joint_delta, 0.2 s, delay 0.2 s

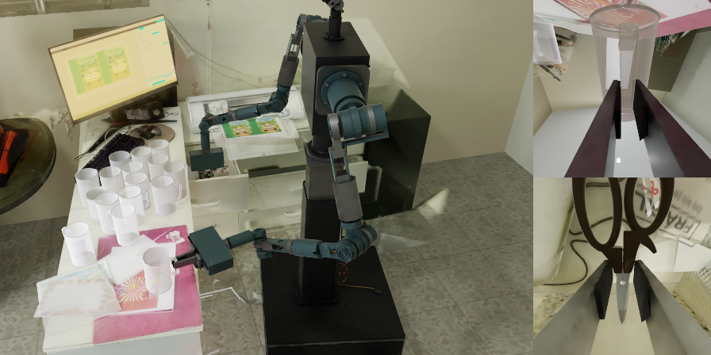R joints -77 85 105 -56 2 70 63, 508 -421 -189, 0 0 -100, -98 -18 0, 21. L joints -78 -72 132 -86 94 71 57, 559 435 99, 90 44 0, -44 89 -12, 11. Torso joints 140. Base. Camera 360 1636 1222, -5 -82 -56, -100 6 0

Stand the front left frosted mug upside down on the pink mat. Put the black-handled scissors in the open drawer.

R516499501557497462498479 L501519492505495501536489 B500500500
